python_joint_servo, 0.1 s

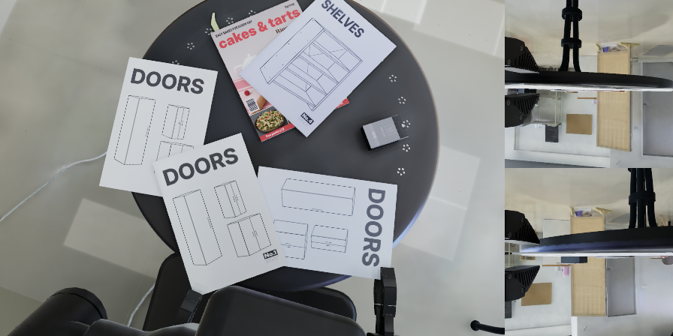R joints 45 -41 34 -101 59 26 -54, 211 -233 3, 98 19 -4, 4 0 100, 28. L joints 59 13 -32 -91 98 -30 -65, 63 133 2, 99 -15 -5, 5 0 100, 27. Camera 154 34 1048, 19 5 -98, 26 -97 0
right.servo_j([0.787, -0.716, 0.587, -1.756, 1.031, 0.460, -0.937])
right.gripper.move(0.028)
left.servo_j([1.033, 0.234, -0.552, -1.589, 1.714, -0.519, -1.143])
left.gripper.move(0.027)

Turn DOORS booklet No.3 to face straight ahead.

left.servo_j([1.008, 0.256, -0.581, -1.606, 1.733, -0.555, -1.129])
left.gripper.move(0.028)
